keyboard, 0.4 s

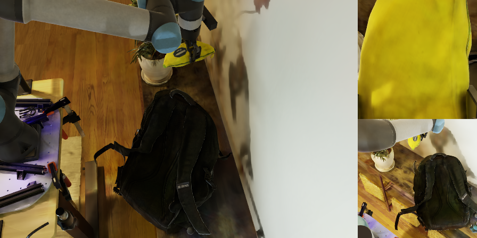R 29 687 777, -3 98 18, 48 17 -86, 69. Camera 1333, 0 82 57, 100 0 0

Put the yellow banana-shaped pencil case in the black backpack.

> f1 w1 x40
